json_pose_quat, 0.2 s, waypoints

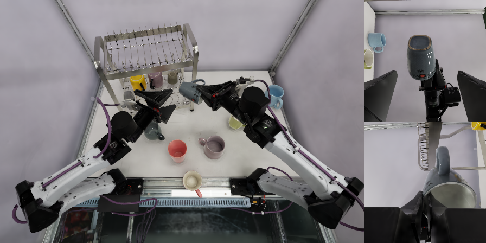R 273 -52 387, 78 62 -4, -5 1 -100, 7. L 243 58 362, 84 -54 7, -6 5 100, 90. Camera -125 2 848, 50 2 -87, 0 -100 -2
{"right": {"position": [0.273, -0.052, 0.387], "rotation": [0.631, -0.642, 0.326, -0.290], "gripper": 0.007}, "left": {"position": [0.243, 0.058, 0.362], "rotation": [0.644, 0.596, 0.329, 0.349], "gripper": 0.090}}

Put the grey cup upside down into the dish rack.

{"right": {"position": [0.273, -0.052, 0.388], "rotation": [0.635, -0.640, 0.323, -0.288], "gripper": 0.000}, "left": {"position": [0.273, 0.038, 0.372], "rotation": [0.664, 0.566, 0.327, 0.364], "gripper": 0.091}}
